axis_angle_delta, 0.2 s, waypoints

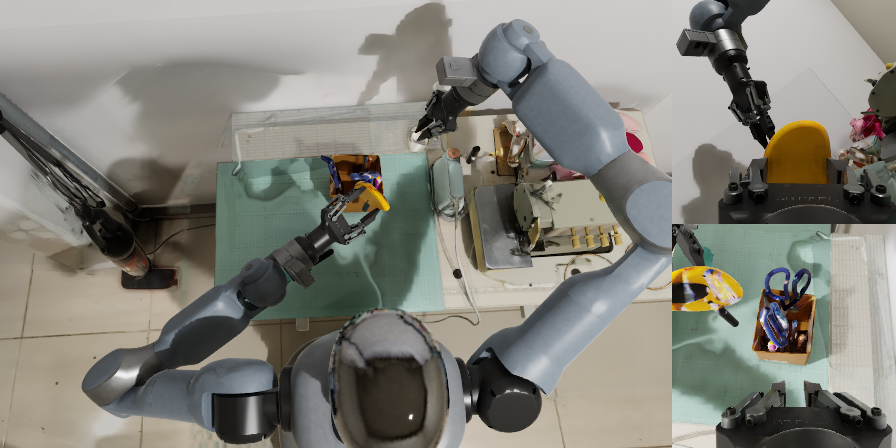R 530 -148 299, -2 37 -93, 100 7 0, 18. L 394 -36 284, 59 -81 2, -60 -45 -66, 58. Camera 37 49 1267, 29 0 -96, -5 -100 -1

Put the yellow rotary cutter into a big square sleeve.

right position: 0.0 -0.1 -0.1; rotation: 0.23 0.92 -0.31 0.3; gripper: 1.9
left position: 5.0 -0.8 1.0; rotation: -0.26 0.12 0.96 16.9; gripper: 1.7
